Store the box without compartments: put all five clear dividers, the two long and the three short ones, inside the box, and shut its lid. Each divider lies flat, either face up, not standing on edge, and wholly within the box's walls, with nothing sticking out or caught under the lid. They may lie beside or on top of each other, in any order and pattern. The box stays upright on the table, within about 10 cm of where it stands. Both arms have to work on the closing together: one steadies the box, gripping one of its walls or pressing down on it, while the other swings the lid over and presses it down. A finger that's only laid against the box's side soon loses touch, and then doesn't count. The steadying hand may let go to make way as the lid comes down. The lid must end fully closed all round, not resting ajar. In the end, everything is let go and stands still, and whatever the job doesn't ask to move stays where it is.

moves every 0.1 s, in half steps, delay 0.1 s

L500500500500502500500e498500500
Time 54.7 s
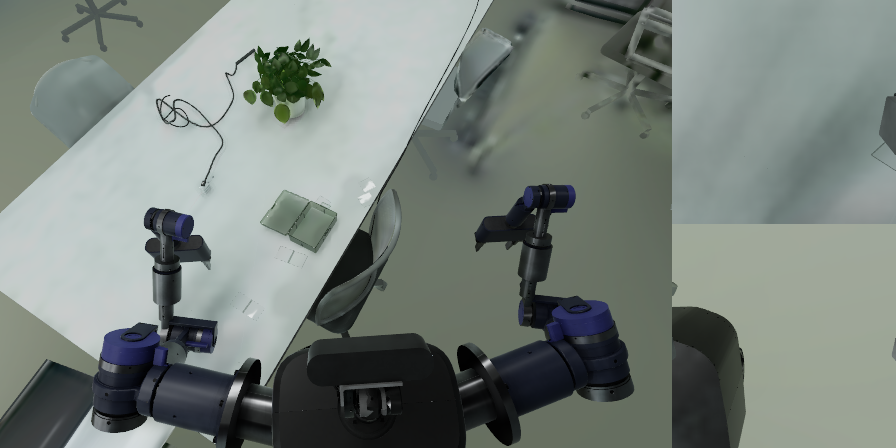C561 R624797385501600502600499504090e636782326 L385796371498600499600502506090e383782315

R504502498 L506502506500512500500e494498500
R504502498 L510506510502522498500e488498497
L511508513504532496500e482498493
L515510513504540496500e476498493
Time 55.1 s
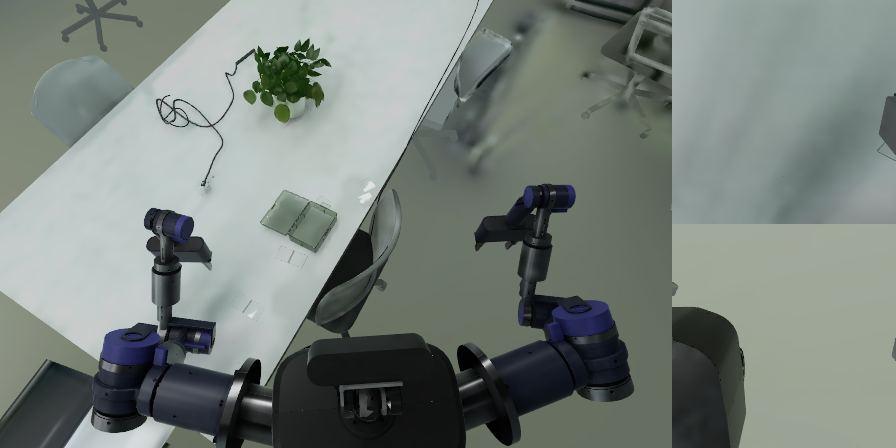C561 R624797385501600502600499504090e636782326 L386797372499600500600501494090e382782314

L521512511502548496500e472496493
L528514509502556496500e468494490
L532516508504560494500e465494488
L536518502504564492500e463494486
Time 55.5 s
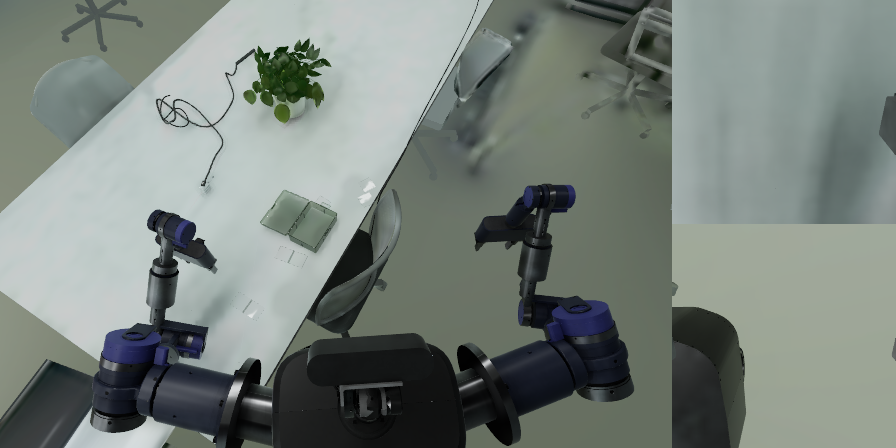C561 R624797385501600502600499504090e636782326 L391799374504600503589498455090e375782312

L540520496502568490500e461492486
L545522490502570490500e459490486
L547522482503572488500e459488484
L547524474501570486500e459488484
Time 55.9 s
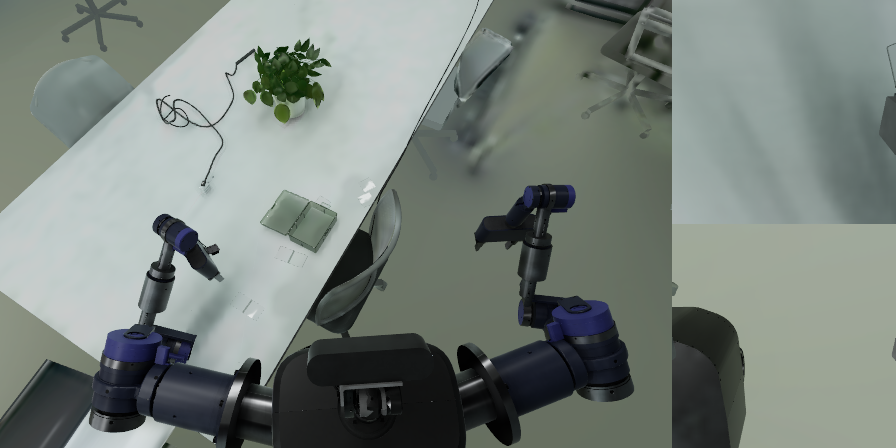C561 R624797385501600502600499504090e636782326 L400804372513599501552494415090e367780308

L548524466501568484500e459486482
L548522460501566484500e461486482
L546520456501560482500e463486484
L544518454501556482500e465484484
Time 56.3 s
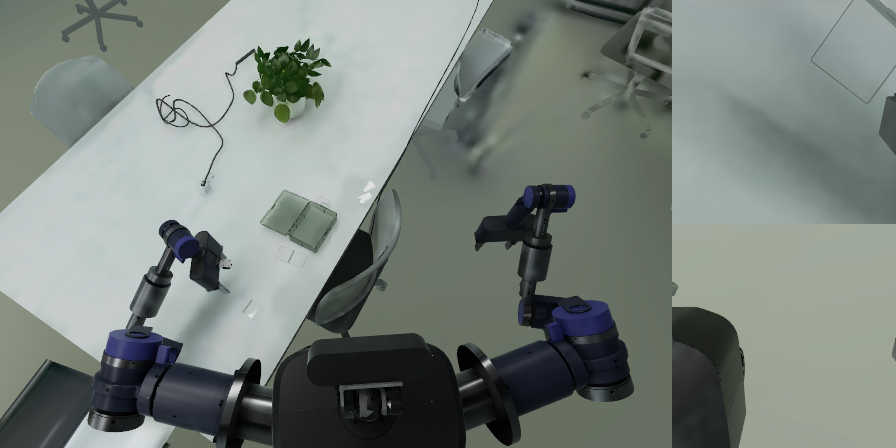C561 R624797385501600502600499504090e636782326 L411808365524597493501492400090e358777305

L540518452501552482500e467484486
L534514454499546482500e471486487
L528510455499538484500e476488491
L526508461499532486500e478488491
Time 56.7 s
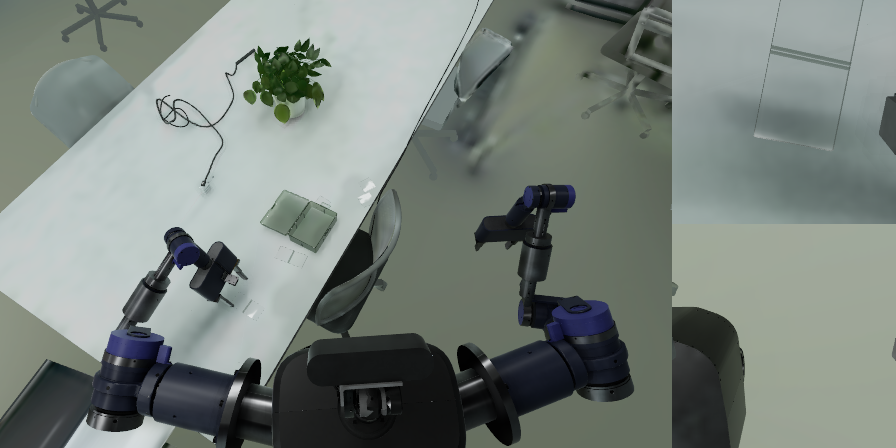C561 R624797385501600502600499504090e636782326 L420811354532593483462496408090e352774302

L522508469499526488500e482490493
L513506479500516490500e486494493
L507504488500508494500e492496496
L502502496e498498502
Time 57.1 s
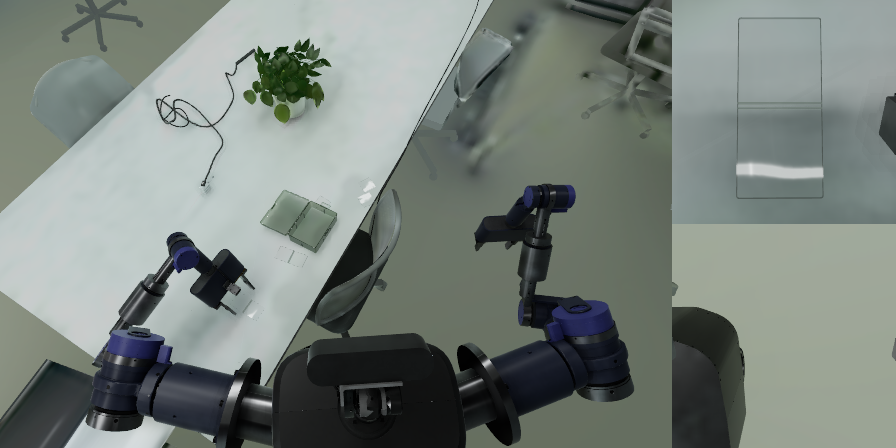C561 R624797385501600502600499504090e636782326 L423812348537590477446500416090e348772300

hold
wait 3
L502514500e500502496
L502538496e499504484
L500542494500498500500e499504480
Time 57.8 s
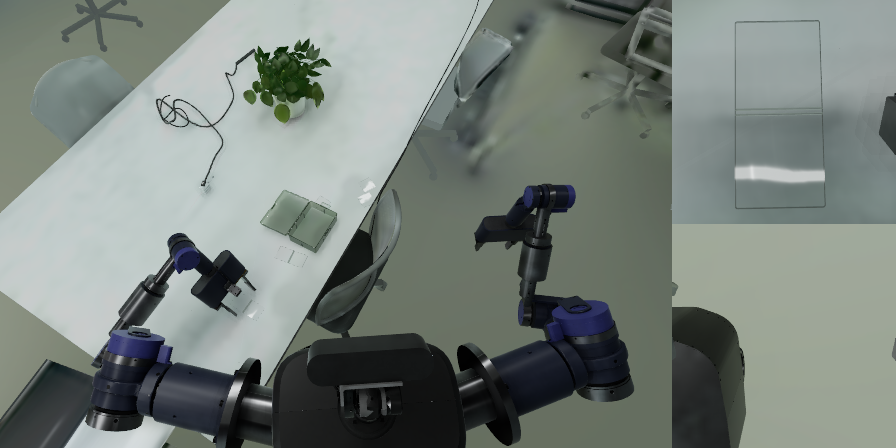C561 R624797385501600502600499504090e636782326 L424814348537590476446500416090e348772299

L500520496e500502490
L500504500
hold
hold
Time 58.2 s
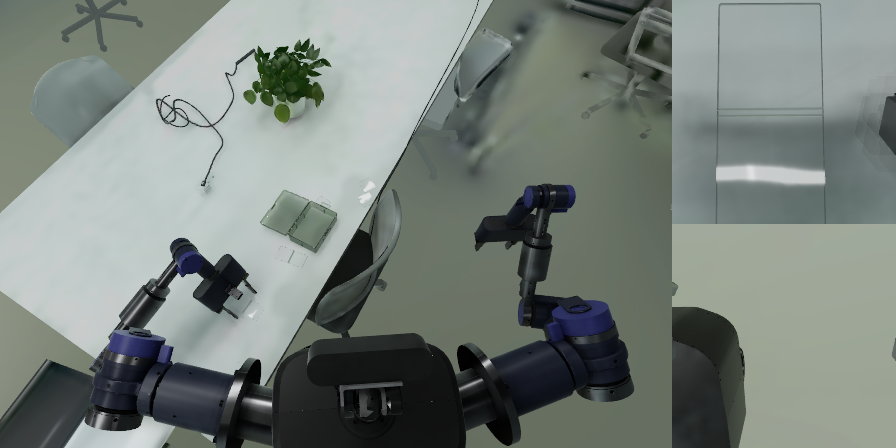C561 R624797385501600502600499504090e636782326 L424818347537590477446500416090e347772297

hold
L500502500500500500480
L500504500500500500480
L500506500500500500494
L500506500
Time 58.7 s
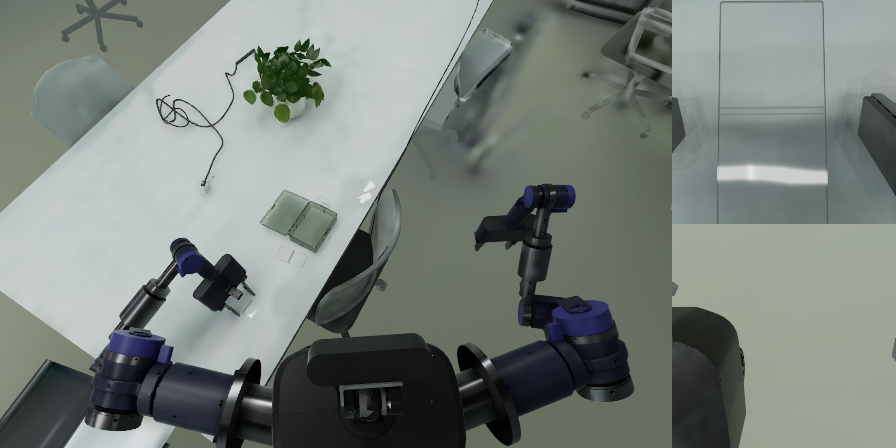C561 R624797385501600502600499504090e636782326 L424819347537590477446500416072e347772296

L498504500
L498504500
L500506500
L500506500
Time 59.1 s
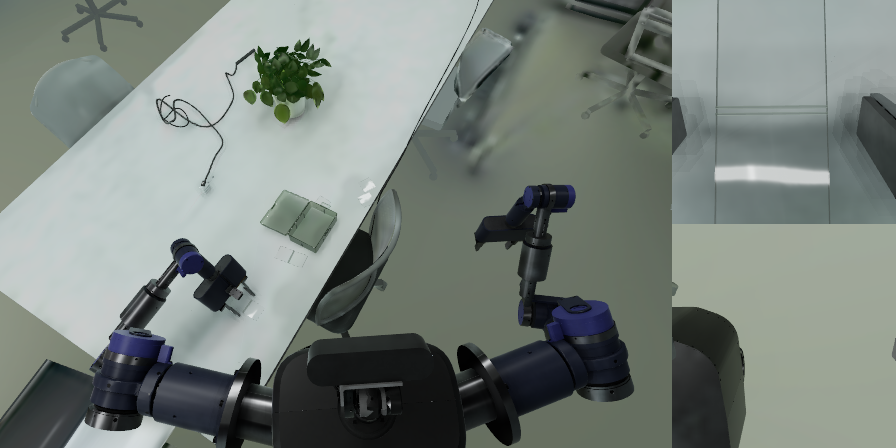C561 R624797385501600502600499504090e636782326 L423820347537590477446500416071e347773296

L500504500
L500504500
L498504500
L500504500
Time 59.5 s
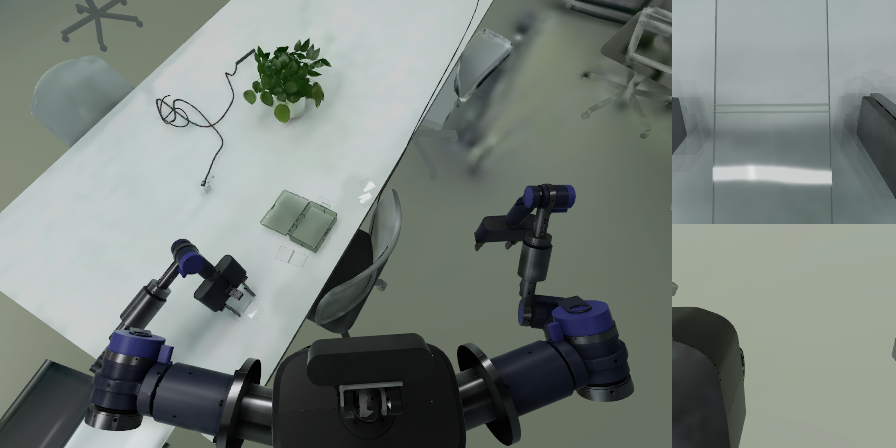C561 R624797385501600502600499504090e636782326 L423821347537590477446500416071e348773296

Le510508500
L500502500e510508500
hold
L500502500
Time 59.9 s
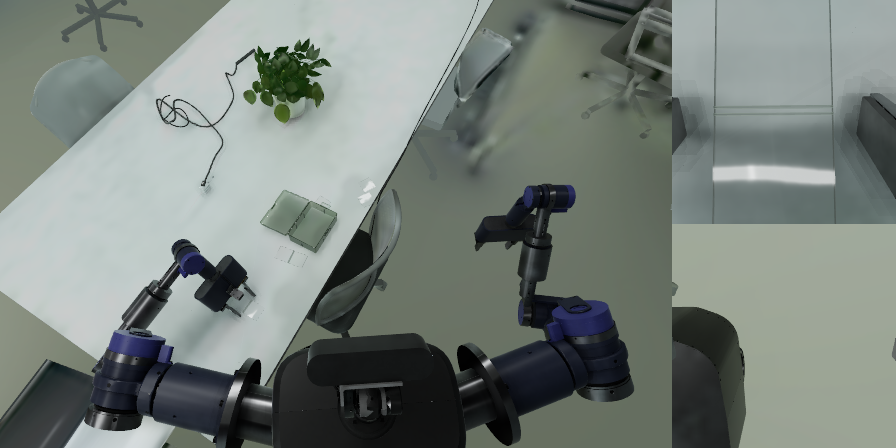C561 R624797385501600502600499504090e636782326 L424821347537590477446501416071e349774295

L500504500
hold
L500502500
L500504500
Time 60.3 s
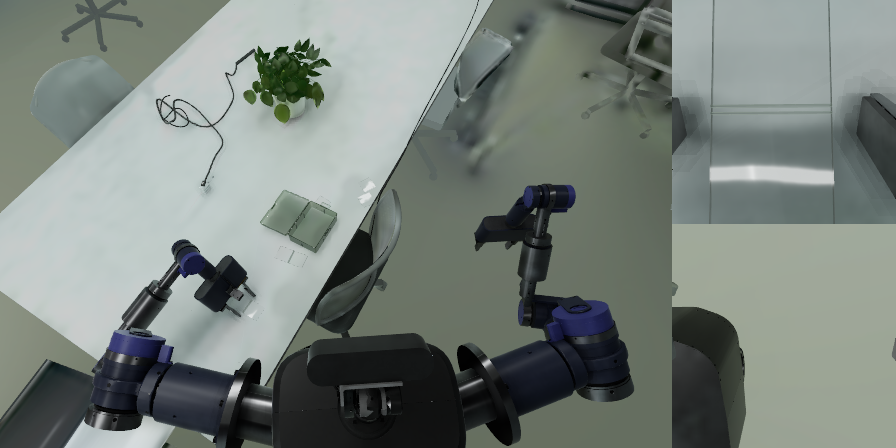C561 R624797385501600502600499504090e636782326 L423822347537590477447500416071e349774295

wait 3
L500498500
L500496500
hold
L500500500500500500489
L500502500500500500489
L500502500500500500486
L500502500500500500488
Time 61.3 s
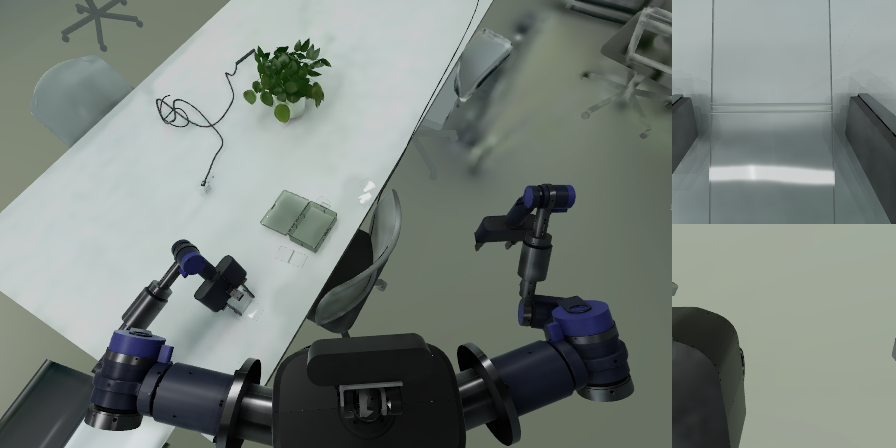C561 R624797385501600502600499504090e636782326 L423822347537590477447500416057e349774295

L500500500500500500491
L500500500500500500493
L500500500500500500494
L500500500500500500494
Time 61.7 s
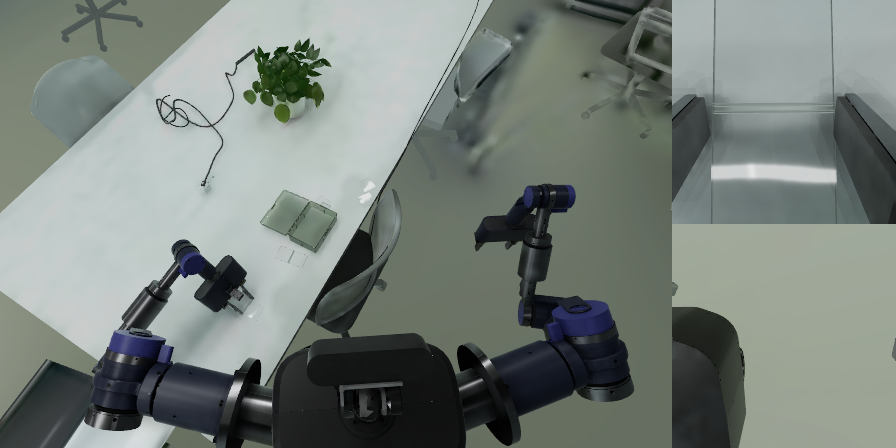C561 R624797385501600502600499504090e636782326 L423822347537590477446500416051e349774295

L500500500500500500494
L500474500500500500504
L500448500
L515430519500484500500
L528422537500466500500
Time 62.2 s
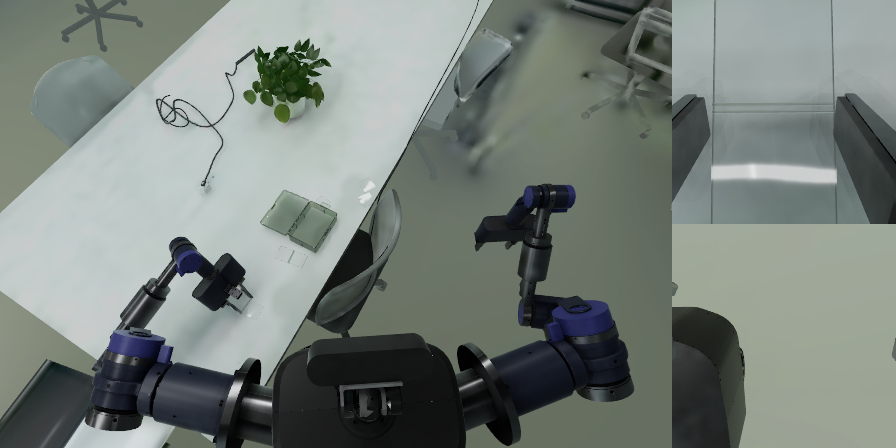C561 R624797385501600502600499504090e636782326 L424815347537590477449499414051e349773298

L545428556502464500500
L555438569502466500500
L534464542502482498500
L510490510
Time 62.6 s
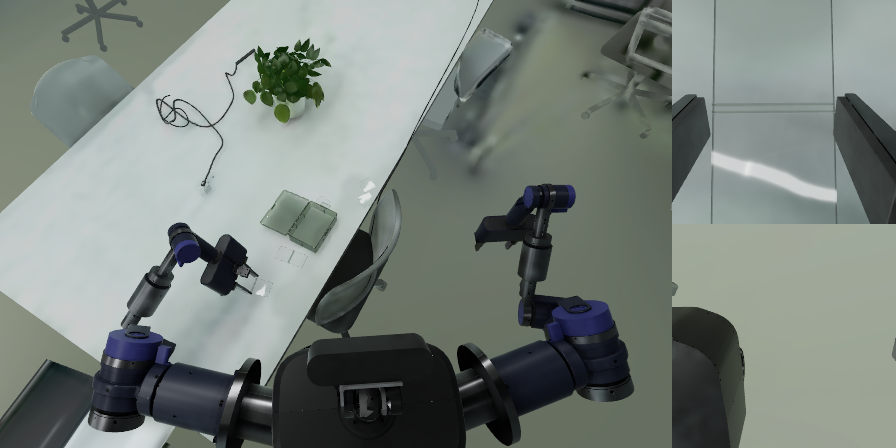C561 R624797385501600502600499504090e636782326 L433800359542590488472500404051e355774307

hold
hold
L502500506500496500500e504500504
L509504518498488502500e514504509
L520510537498478504500e529508517
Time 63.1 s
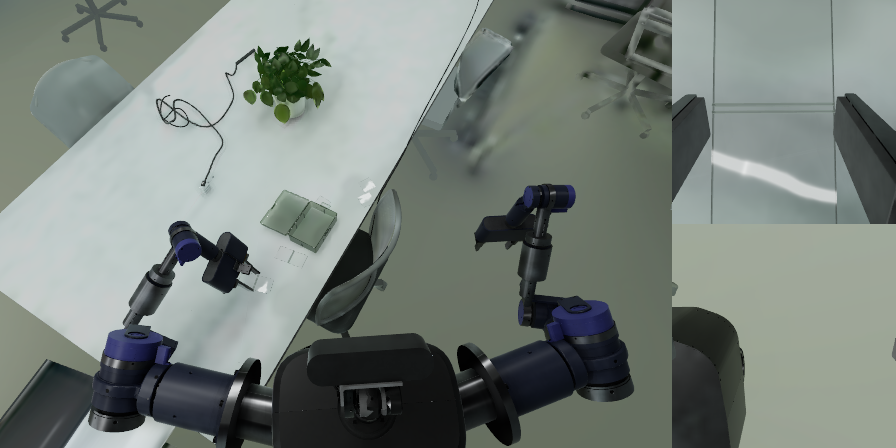C561 R624797385501600502600499504090e636782326 L434800360542590489475500403051e357774309

L533510554498470504500e543512524
L543512566498462506500e555512531
L550512577498454506500e564512535
L556508583498450504500e572510538
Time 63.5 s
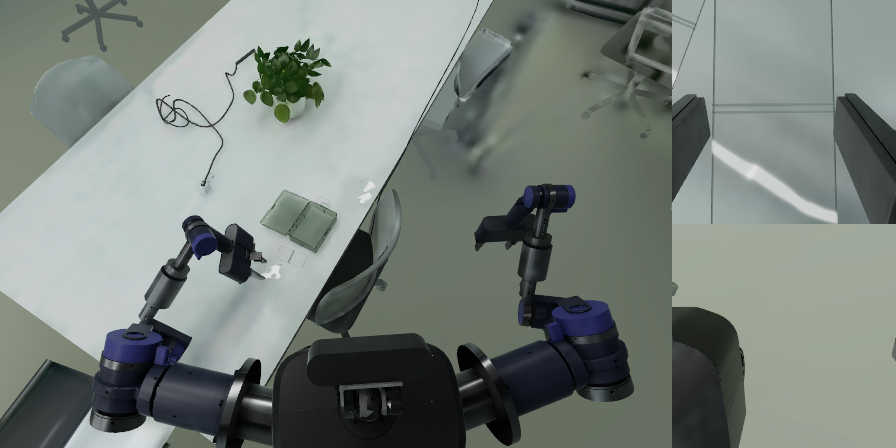C561 R624797385501600502600499504090e636782326 L441803373540592498502497400051e367777314

L562504587498448504500e580506540
L568498589500446504500e586502542
L570490588502446502500e588498540
L570484582502450500500e588494536
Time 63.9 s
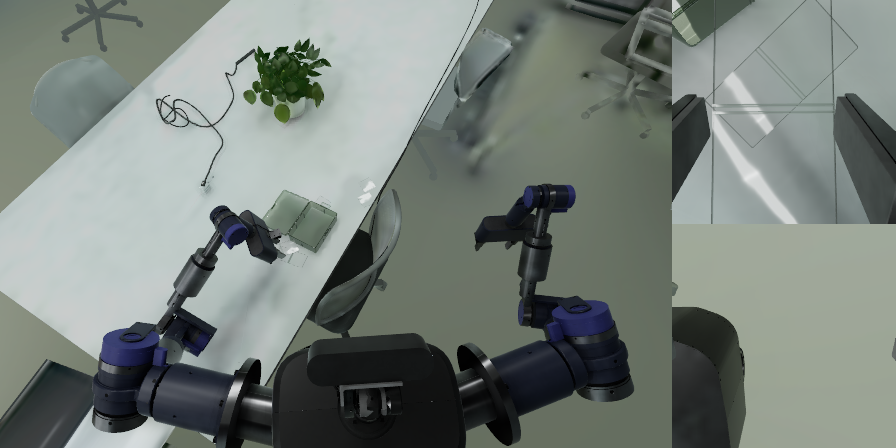C561 R624797385501600502600499504090e636782326 L454804392535593513543496410051e384778322

L570480576504452500500e584490534
L567474569506454498500e579486530
L561470561508460498500e573486524
L556470549508466498500e563484521
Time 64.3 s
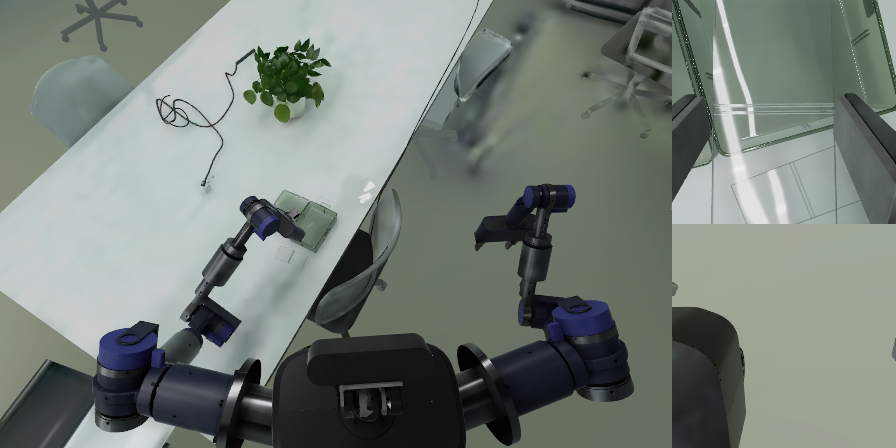C561 R624797385501600502600499504090e636782326 L468800408528592527573498432051e401776329

L546470538508472496500e551486515
L533476528506480496500e538490510
L519486515502490498500e522492507
L508494504e508496504
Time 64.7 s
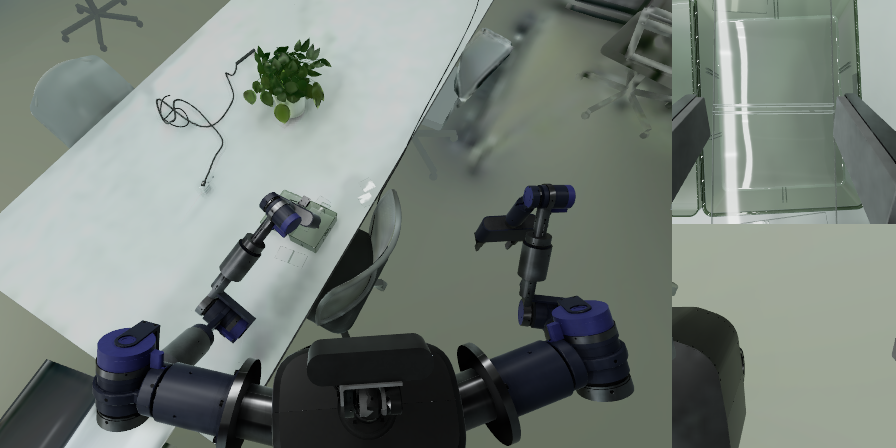C561 R624797385501600502600499504090e636782326 L476795415524590536585499447051e411773332

hold
hold
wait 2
L502512504
L504524506
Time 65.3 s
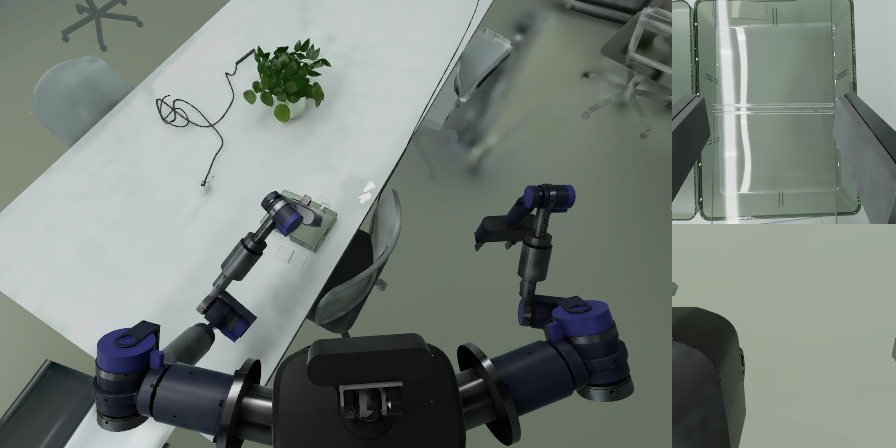C561 R624797385501600502600499504090e636782326 L477794416524590537585499447051e412773333

L504526506500498500500
L504520504
L504522506
L506526506
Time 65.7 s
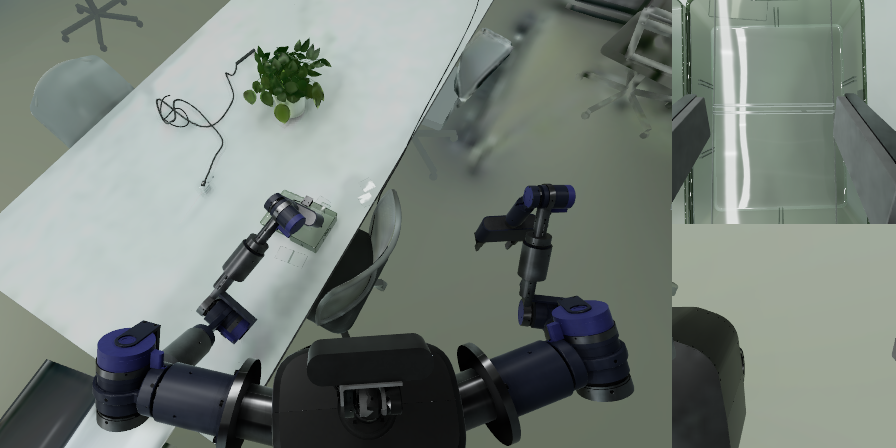C561 R624797385501600502600499504090e636782326 L478799418523590537586499448051e412774332

L506526506500498500500
L504520504
L504520504e488500501
L504524506e486500501
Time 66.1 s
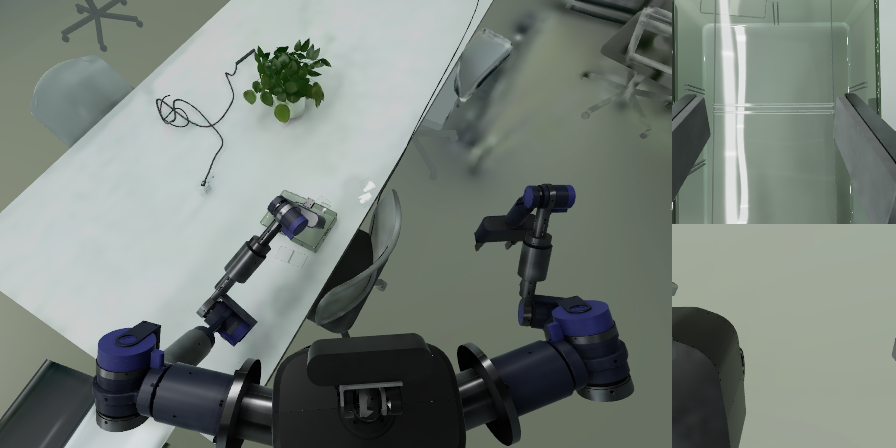C561 R624797385501600502600499504090e636782326 L479804419523590537586499449051e412774330

L502528506
L504522504
L502522502
L502524502
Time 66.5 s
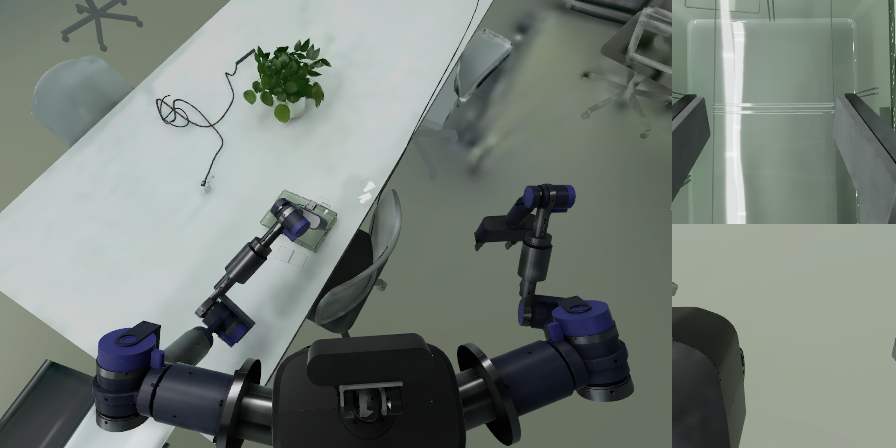C561 R624797385501600502600499504090e636782326 L480809420523590537586499449051e411775330

L502528502
L500522502
L500522500
L502526502
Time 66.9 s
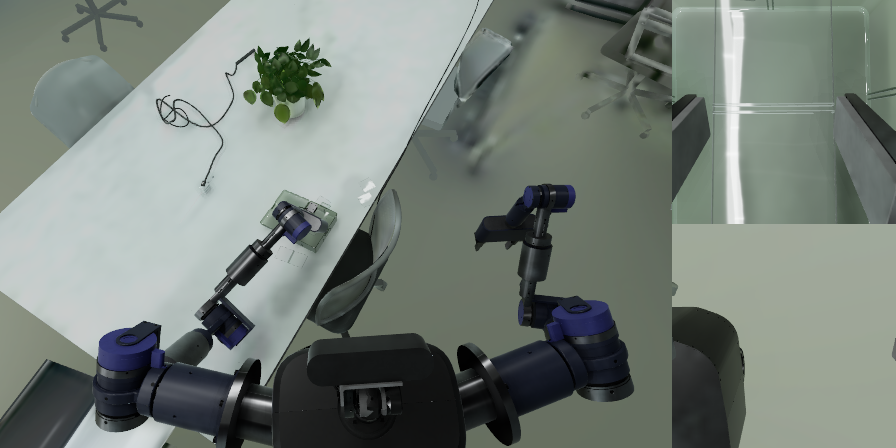C561 R624797385501600502600499504090e636782326 L480814420523590537586499449051e410776329

L502528502
L500520500
L500508500500500502514
L500502500502500500512
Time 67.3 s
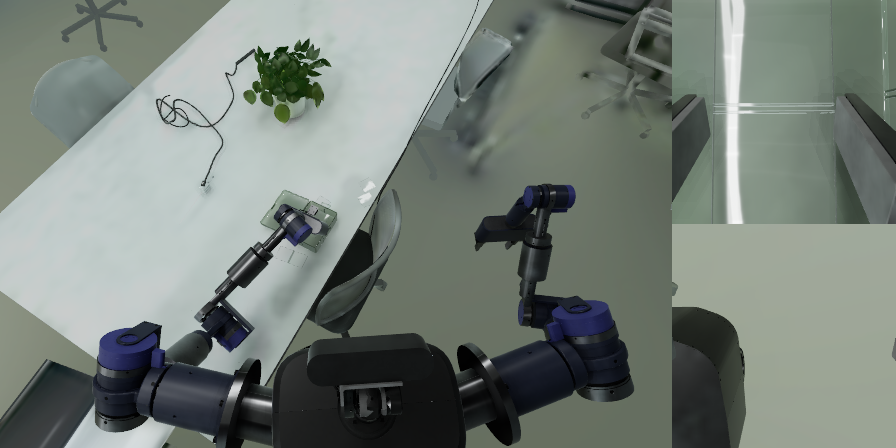C561 R624797385501600502600499504090e636782326 L480819421523590537586499449056e410776328

L500484500e492494508
L500470500e495488518
L489438485494512508506
L479412471487526515506
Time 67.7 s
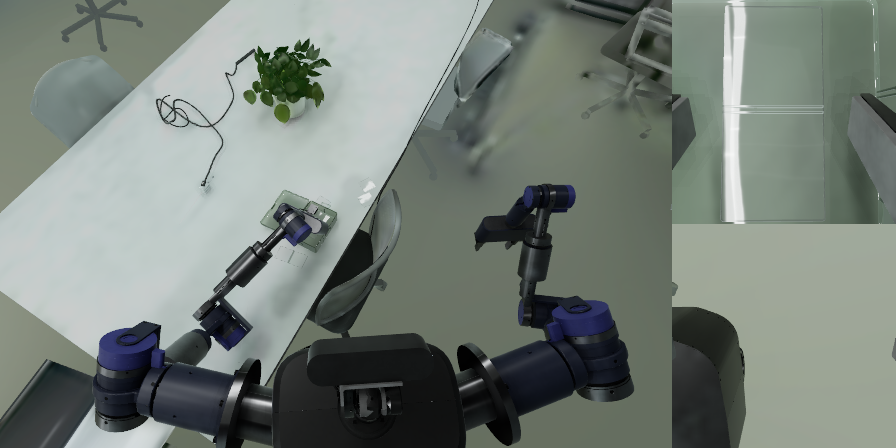C561 R624797385501600502600499504090e636782326 L480814419522590536585500447065e409775330

L466412456487530517508
L453424440487530515507
L470460464494518508500
L492490494
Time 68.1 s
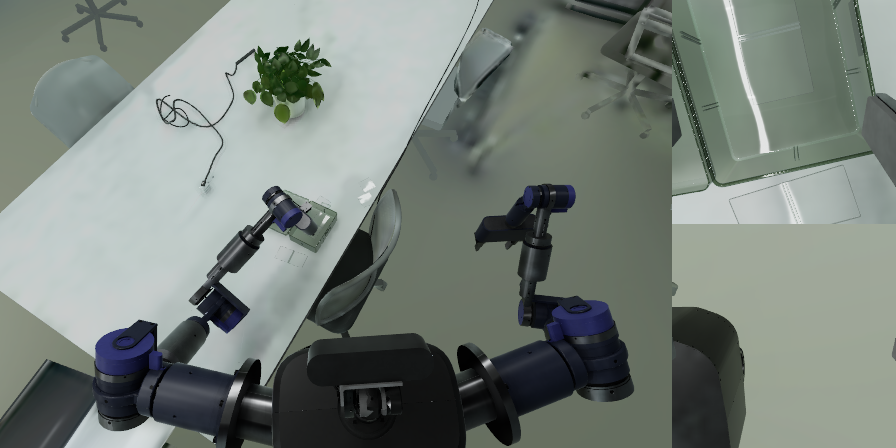C561 R624797385501600502600499504090e636782326 L473798410518595524572503431075e407769338

hold
hold
L500500498500504502500e500498504
L500500496500514504500e494492508
L502500490502526508500e483488513
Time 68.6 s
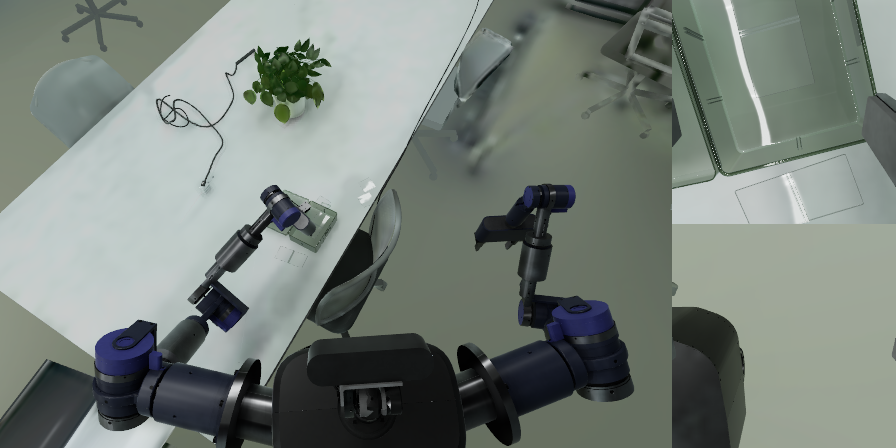C561 R624797385501600502600499504090e636782326 L472797409518596523569504428075e406768339

L499502486503540512500e475482519
L495506482501550514500e467478522
L489510475499554518500e463472526
L483512471499560520500e461468526
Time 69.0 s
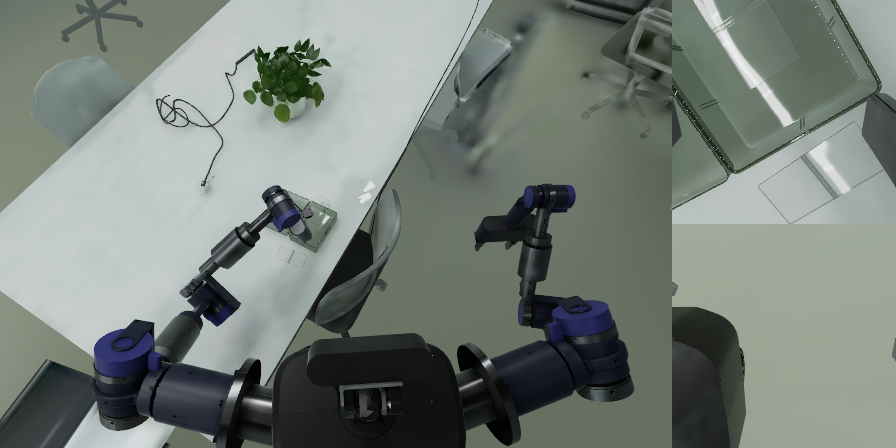C561 R624797385501600502600499504090e636782326 L472799405516597518541510410075e400764343

L478518467497562518500e457468524
L470522466495560518500e457468522
L464522466493556518500e461468520
L462522466491552516500e463468518
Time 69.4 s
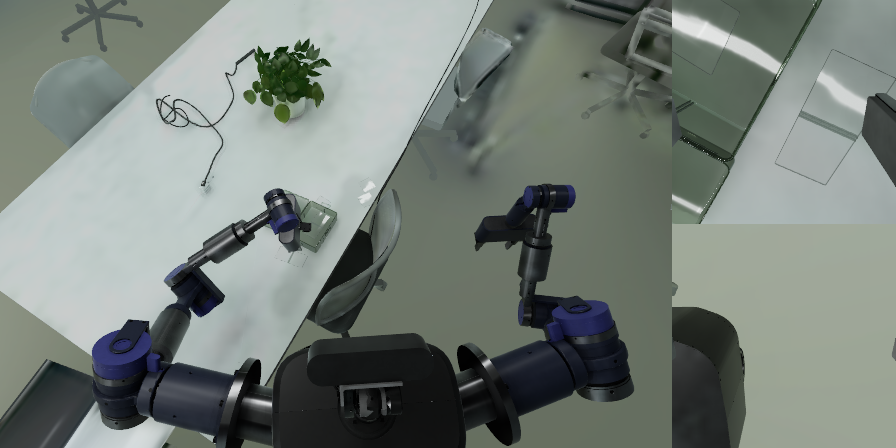C561 R624797385501600502600499504090e636782326 L467803398509599510494510401075e392757348

L464522468489546513500e467470516
L467518472489536511500e473474513
L473512479494526508500e480482509
L483508487496516504500e488490503
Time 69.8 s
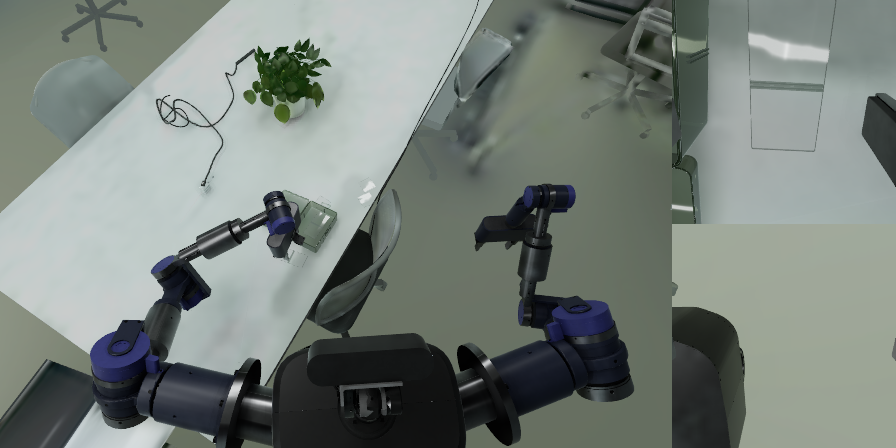C561 R624797385501600502600499504090e636782326 L460807391501600501462501407075e386752351

L492504496498506502500e496496502
hold
hold
hold
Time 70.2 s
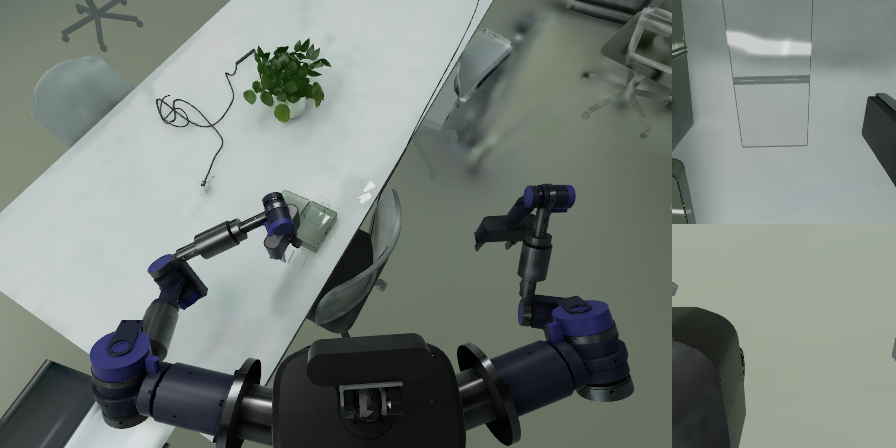C561 R624797385501600502600499504090e636782326 L459808390500600500458500409075e384751351

hold
L500524500e500508494
L498570500500498500500e499526480
L496578498e497530476
L496540498e501516488
L498508498
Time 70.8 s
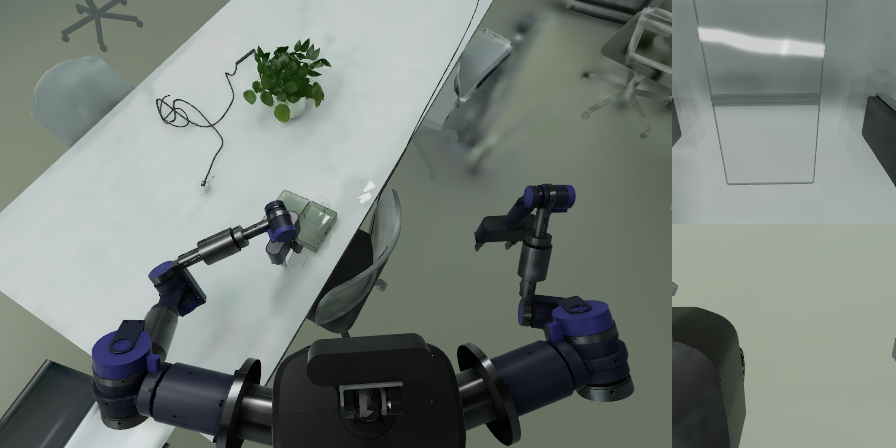C561 R624797385501600502600499504090e636782326 L458819390500600499459499409075e383755348

hold
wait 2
L500502502500500500495
L500504500500500500495
L500504500
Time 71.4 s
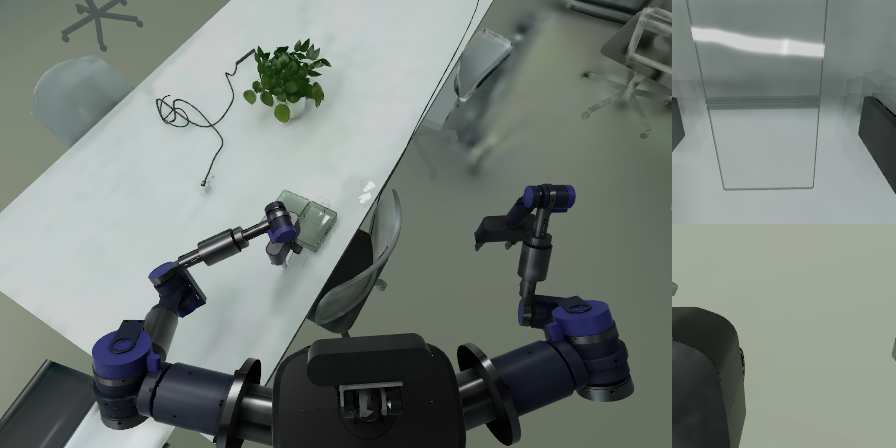C561 R624797385501600502600499504090e636782326 L458820390500600499459500409072e383755348

L500506500
L500506500
L500504500
L500504500
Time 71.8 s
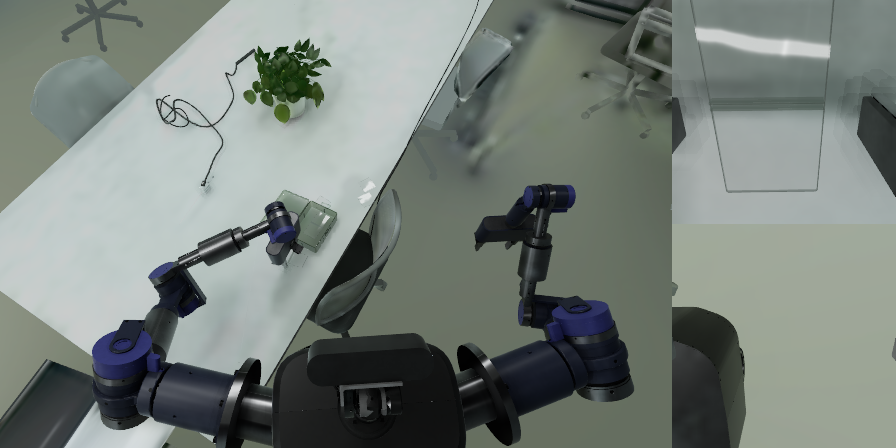C561 R624797385501600502600499504090e636782326 L458820390500600500459500409071e383755348

L500506500
L500506500
L500504500
hold
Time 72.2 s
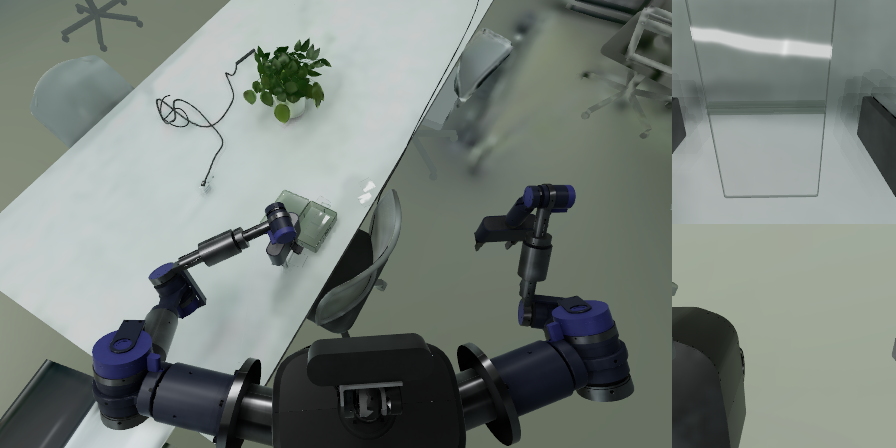C561 R624797385501600502600499504090e636782326 L458821390500600500459500409071e383756347

L500502500
L500504500
hold
L500502500
L500504500
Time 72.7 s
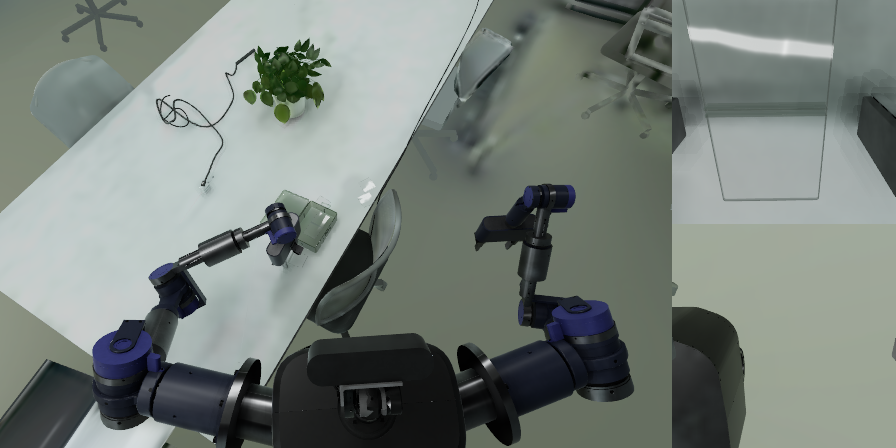C561 R624797385501600502600499504090e636782326 L458822390500600500459500409071e383756347

hold
hold
L500502500
L500504500
L500504500
L500500500
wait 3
L500502500500500500488
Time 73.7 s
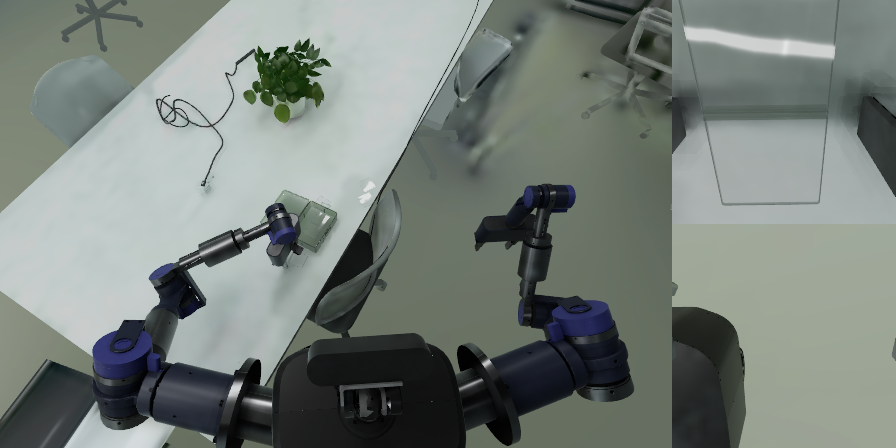C561 R624797385501600502600499504090e636782326 L458822390500600500459500409071e383756347

L500502500500500500488
L500502500500500500486
L500502500500500500488
L500500500500500500490
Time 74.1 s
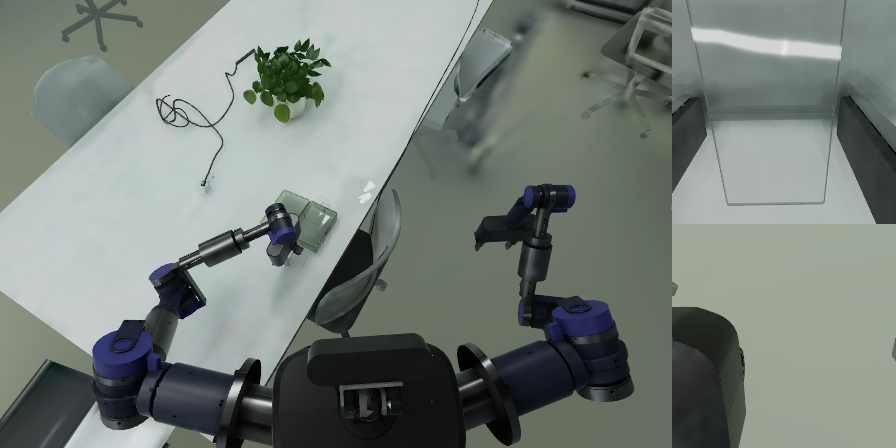C561 R624797385501600502600499504090e636782326 L458822390500600500459500409053e383756347

L500502498500500500492
L500498500500500500494
L500500500500500500494
L500500500500500500494
